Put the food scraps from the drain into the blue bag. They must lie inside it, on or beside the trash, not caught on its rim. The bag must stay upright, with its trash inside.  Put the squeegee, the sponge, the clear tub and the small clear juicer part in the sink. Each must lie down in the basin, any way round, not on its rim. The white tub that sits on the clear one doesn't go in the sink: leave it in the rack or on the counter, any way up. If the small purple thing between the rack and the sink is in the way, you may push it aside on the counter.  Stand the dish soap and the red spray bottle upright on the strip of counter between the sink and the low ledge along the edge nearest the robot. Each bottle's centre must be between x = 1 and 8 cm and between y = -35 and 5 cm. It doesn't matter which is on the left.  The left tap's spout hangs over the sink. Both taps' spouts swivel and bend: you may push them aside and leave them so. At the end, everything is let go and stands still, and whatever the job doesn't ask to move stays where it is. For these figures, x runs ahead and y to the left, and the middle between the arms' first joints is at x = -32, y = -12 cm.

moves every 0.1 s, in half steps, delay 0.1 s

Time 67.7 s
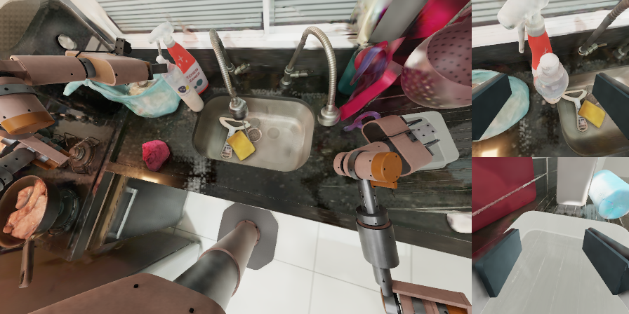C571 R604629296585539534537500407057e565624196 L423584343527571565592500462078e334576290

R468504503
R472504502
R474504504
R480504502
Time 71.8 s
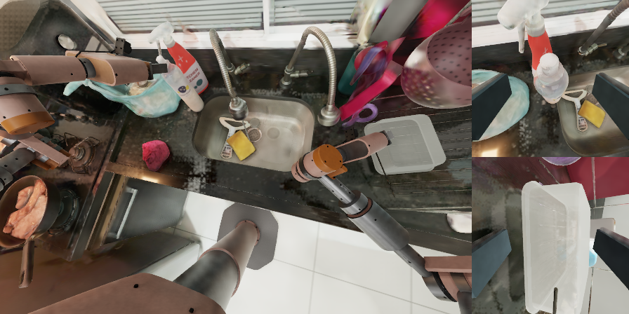C571 R580637294580547537550413503077e581609212 L423584343527571565592500462078e334576290

R528508506
R528508506e500514482
R526508506e496516480
R515506503500502502470
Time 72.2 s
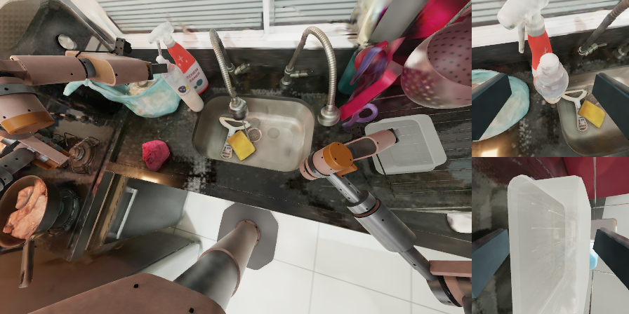C571 R585638296580547536550413503077e582610211 L423584343527571565592500462078e334576290

R506502501500502502470
R500500500500502500480
R500500500500500500480
R500500500500500500480
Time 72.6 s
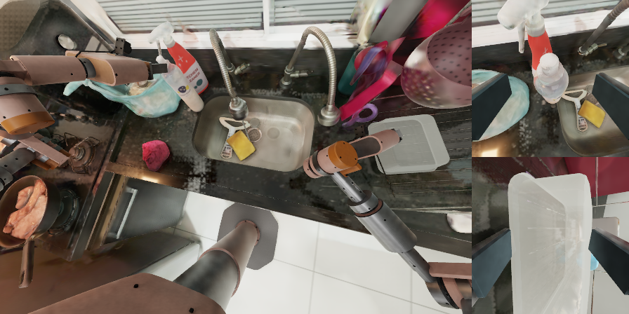C571 R587638296581547536550413503068e582611210 L423584343527571565592500462078e334576290

R502488500
R503476497
R505472497
R508470498
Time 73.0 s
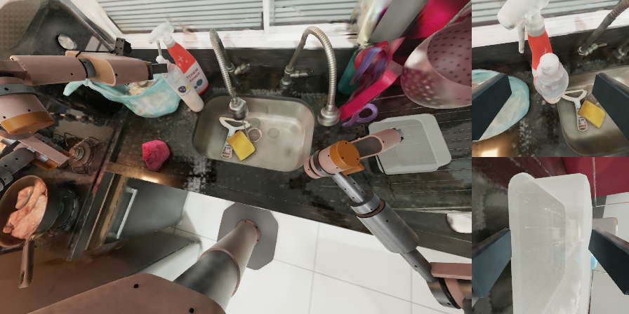C571 R587635296580548536550413503068e583610210 L423584343527571565592500462078e334576290

R506482499
R504480499
R505476497e502500498
R505470497e504498499
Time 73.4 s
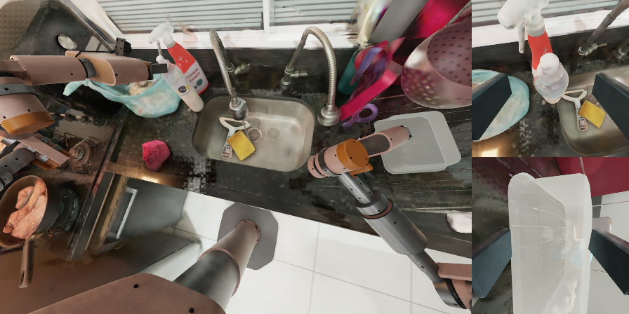C571 R588631295580548536550413503068e584609211 L423584343527571565592500462078e334576290

R507470496
R505480497
R502492500
hold
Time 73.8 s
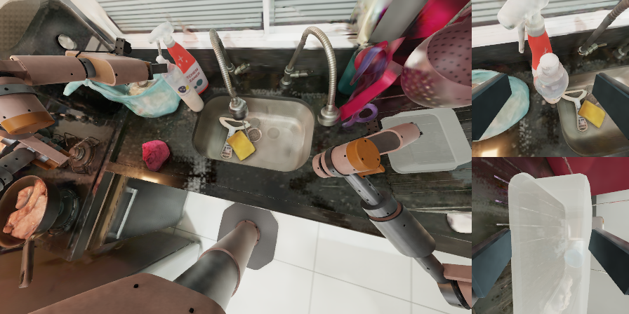C571 R589627295580548536550414503068e584609211 L423584343527571565592500462078e334576290

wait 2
R476490495502500502490e483508506
R415466478508504507490e436524518
R354444451514510515490e382538530
R325440424516514525490e349540530
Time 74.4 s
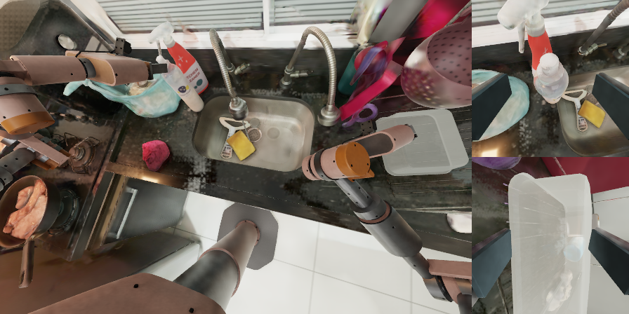C571 R575620289580549535553415496068e574611213 L423584343527571565592500462078e334576290

R344452414513516530490e354532518
R395472433508514525490e395518509
R454490469503506514490e453506502
R488498494
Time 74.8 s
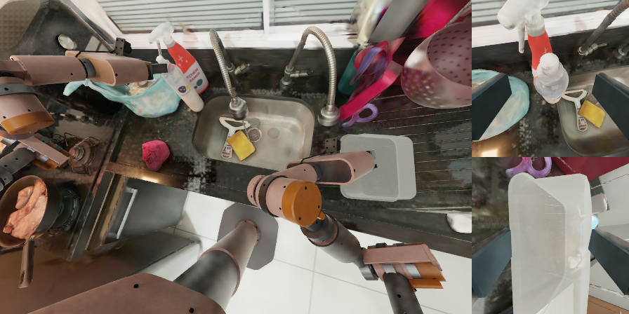C571 R552614276574559531565425486068e553616217 L423584343527571565592500462078e334576290

hold
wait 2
R442508507489480507490e471500507
R310514510472438521490e403496515
R206504496463406529490e350488517
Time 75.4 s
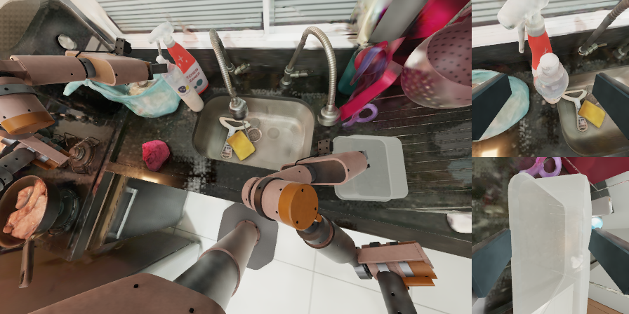C571 R537615277564567537570429507068e545616218 L423584343527571565592500462078e334576290

R243490479473418525490e369486509
R376490485490460512490e437492502
R470496496499492504490
hold
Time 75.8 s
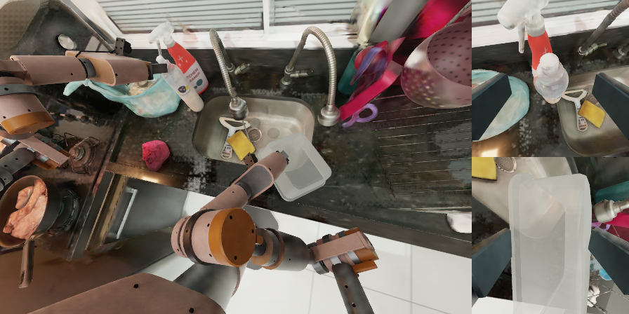C571 R504614275540578549568439541068e528614219 L423584343527571565592500462078e334576290

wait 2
R497504507e500500500
R491512523502498498490e501498504
R481524545503496495490e502496508
R471538564503496495490e502492510
